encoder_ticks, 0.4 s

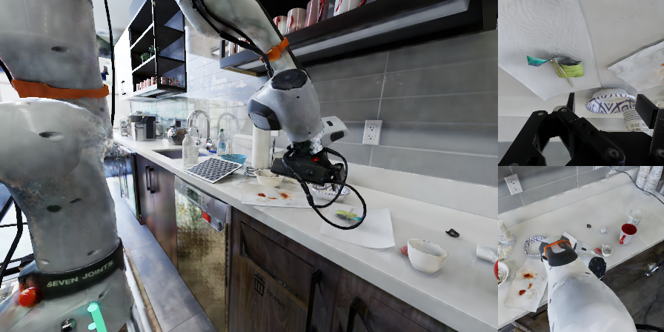R joints -15 -1 7 -140 89 169 -99, 560 -121 114, 65 9 -75, -11 99 2, 76. Camera 17 -424 289, 63 75 -21, 77 -64 3
1876,2040,2125,451,3063,3974,917,76

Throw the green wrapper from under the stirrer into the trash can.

1867,2187,2101,569,2911,3966,996,76
